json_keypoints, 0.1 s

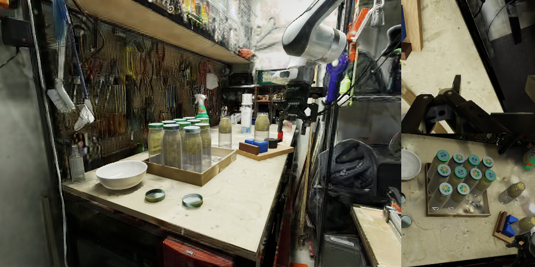R 353 -245 129, 7 24 -97, -92 39 4, 78. Camera 311 492 262, 46 -87 -19, -88 -47 -1
{"arm": {"points": [345.1, -273.7, 245.3, 398.0, -264.2, 127.3, 308.0, -225.4, 130.8]}}

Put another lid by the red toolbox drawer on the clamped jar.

{"arm": {"points": [361.6, -246.7, 252.0, 420.2, -236.6, 136.8, 331.6, -194.9, 137.0]}}
